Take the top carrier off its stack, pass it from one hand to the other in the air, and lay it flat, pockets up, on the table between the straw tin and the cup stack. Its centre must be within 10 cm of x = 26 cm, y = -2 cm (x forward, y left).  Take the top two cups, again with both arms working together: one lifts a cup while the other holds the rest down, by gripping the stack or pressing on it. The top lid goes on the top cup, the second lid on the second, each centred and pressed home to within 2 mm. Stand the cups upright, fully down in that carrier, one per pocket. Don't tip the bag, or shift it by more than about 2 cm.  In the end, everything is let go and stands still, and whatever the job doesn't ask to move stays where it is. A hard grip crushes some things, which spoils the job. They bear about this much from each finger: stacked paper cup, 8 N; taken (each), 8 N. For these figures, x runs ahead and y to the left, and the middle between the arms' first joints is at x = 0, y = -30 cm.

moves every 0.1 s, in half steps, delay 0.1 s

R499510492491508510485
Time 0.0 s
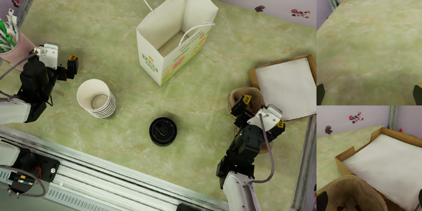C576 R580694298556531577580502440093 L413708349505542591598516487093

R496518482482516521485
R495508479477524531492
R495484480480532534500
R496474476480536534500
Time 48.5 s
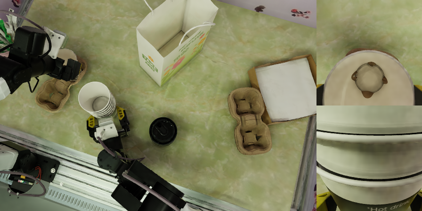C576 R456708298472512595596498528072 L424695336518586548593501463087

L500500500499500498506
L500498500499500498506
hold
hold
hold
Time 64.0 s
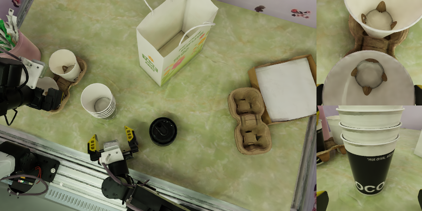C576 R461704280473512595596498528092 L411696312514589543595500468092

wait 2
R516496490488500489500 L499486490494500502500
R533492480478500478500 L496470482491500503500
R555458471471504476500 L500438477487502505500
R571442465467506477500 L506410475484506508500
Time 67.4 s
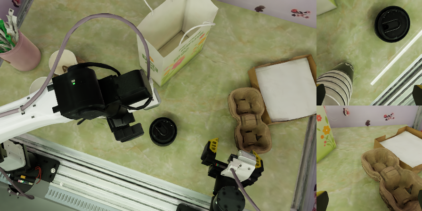C576 R551677267532533589594501466092 L481668287520598508538500408092

R541490503497498499500 L556532479499520504500
R509488514497488499500 L549544483501516504500
R486482520501482497500 L542554486499514503500
R484476520503484497500 L542564486499512504500
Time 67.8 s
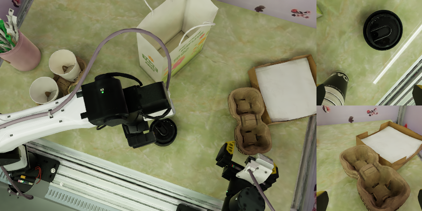C576 R562679264540536584590500456092 L489675284517598506530501405092

R491474516505490496500 L532564487498510507500
R494474515505492496500 L523566488499510509500
R496474514505494496500 L515560489499508509500
R498476511503496497500 L511554490499508509500
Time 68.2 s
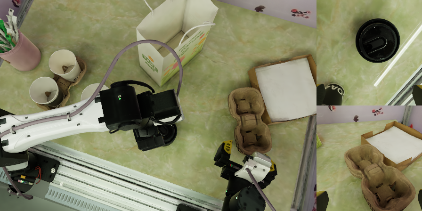C576 R560679265536537586592500461092 L495683282517598506527501404092

R498478507 L509552490499508509500
R499486503 L506550492497508510500
R498496501 L501544491497508510500
L501540491499508509500
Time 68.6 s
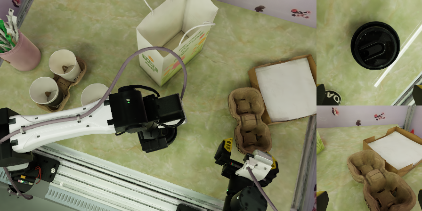C576 R560676267535535587593500462092 L497688282516599505526501403092

L501540489499508509500
L501540489498508511500
R504502499 L499542490498506511500
L497536492498506511500
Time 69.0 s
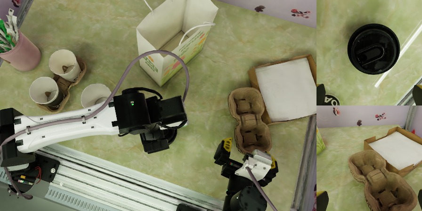C576 R559676267535535587593500463092 L498691281516599505525501403092

L496526493499506509500
L494520494499506509500
L494518494498506507500
L492520494499506509500
L491520492499506509500
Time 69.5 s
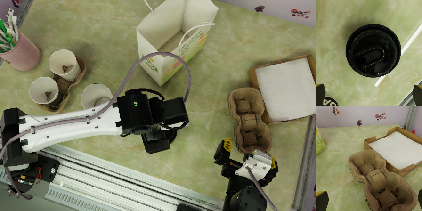C576 R559676267535535587593500463092 L498692281515599505525501403092

L492518494498504507500
L492514494498504507500
L492508496
L493504498
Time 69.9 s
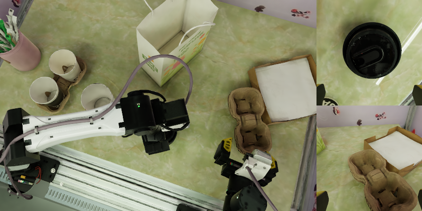C576 R559676267535535587593500463092 L498694280513599504523501403092

L495500498
L497498499
L497498499
L497498499
hold
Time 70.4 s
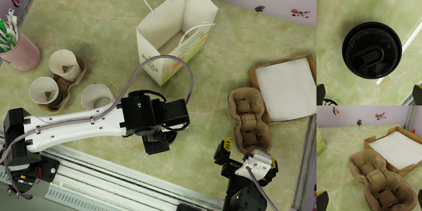C576 R559676267535535587593500463092 L498695280512599504522501403092

hold
hold
hold
hold
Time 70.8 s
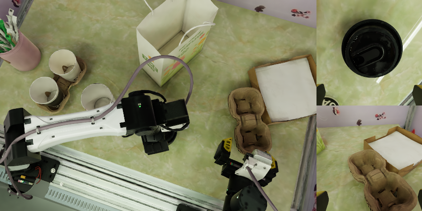C576 R560676267535535587593500463092 L498695280511599504522501403092

L502496499
L520508502501500496496
L535520503
L541532503
L541534503502500493500
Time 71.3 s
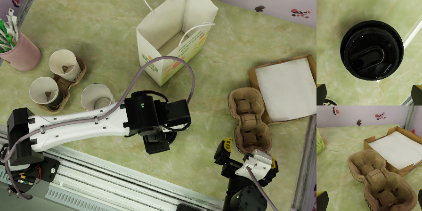C576 R560676267535535587593500463092 L498697280510599503522501402089

L537526504501500491500
L537516504502500489500
L529516505503500490500
L524514502501500491500
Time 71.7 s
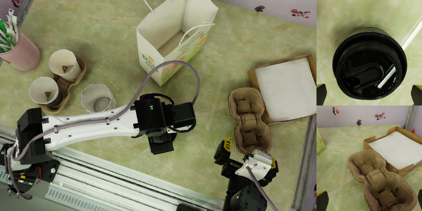C576 R560676267535535587593500463092 L501703280509600503522501402089

L518514502501500491500
L513520502502500493500
L506526500
L504524501501500497500
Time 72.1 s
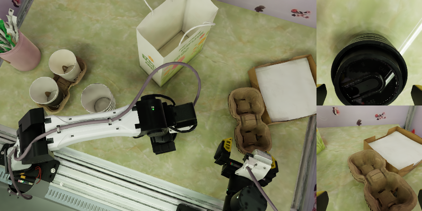C576 R560676267535535587593500463092 L503704281510599503522501402089

L506516500
L509508501
L509508501
L506508500
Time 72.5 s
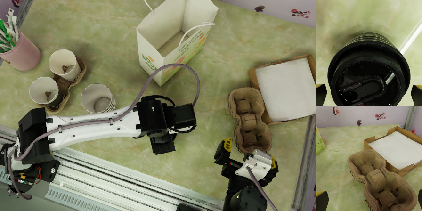C576 R560676267535535587593500463092 L503706281510599503521501402089

L506508500
L504508501
L503506501
hold
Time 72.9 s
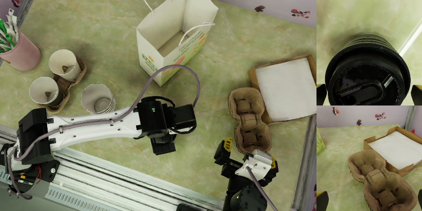C576 R560676267535535587593500463092 L503707280511599503521501402089

hold
hold
hold
L498498501500498500495
L498500501500498500495
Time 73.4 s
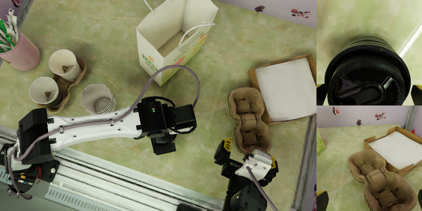C576 R560676267535535587593500463092 L504707280512599504521501402088

L498498501500498500495
L497500503500498500495
L497500503501498502495
L497500503501498502495
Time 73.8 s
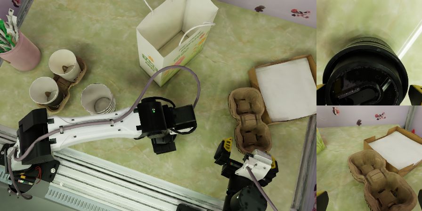C576 R560676267535535587593500463092 L504707280512599504521501402083

L496498501501498502509
L487482500498498505495
L480462498497498510495
L479430501498498507495
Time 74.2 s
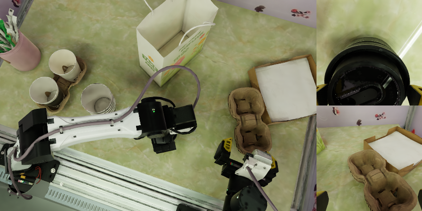C576 R560676267535535587593500463092 L504707280512599504521501402080

L500500500500500500495
L500500500500500500495
L496510499501500502495
L504488501
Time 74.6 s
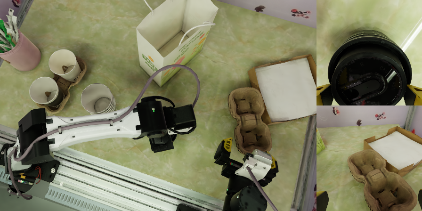C576 R560676267535535587593500463092 L502706280509600503521501402072

L505488502
L505488502
L504488501499500498514
L504488501499500498514
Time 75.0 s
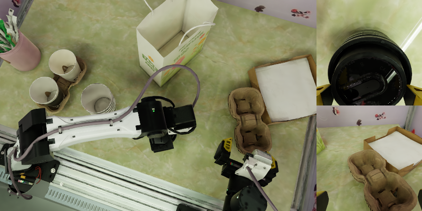C576 R560676267535535587593500463092 L502706280509600503521501402074

L504488501499500498508
L507488502
L507488502
L505490502
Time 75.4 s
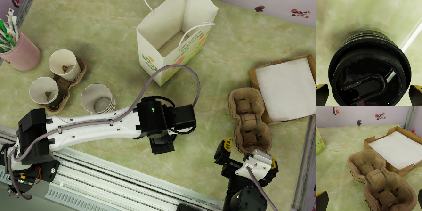C576 R560676267535535587593500463092 L502705280510599504521501402085

L505498502499500498500
L508504504501498496500
L510506503
L508506504
L507506502
L507506502
L507506502
L506506504
L505506502
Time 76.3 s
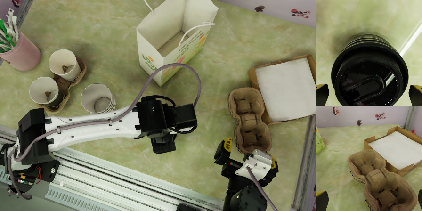C576 R560676267535535587593500463092 L504704280511599504521501402085

L503506501
L500506500
L497506499
L495506498
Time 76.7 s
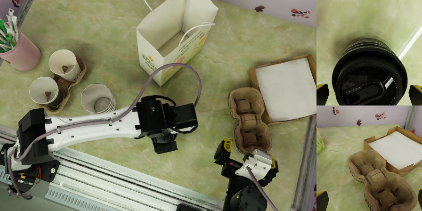C576 R560676267535535587593500463092 L505704281513599504522501402085

L495506498
L496506499
L496506499
L497504499
L497504499
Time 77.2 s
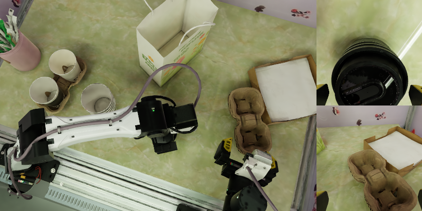C576 R560676267535535587593500463092 L504705281513599504522501402085

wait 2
L497508499
L495512498499502503500
L493514498
L497508499
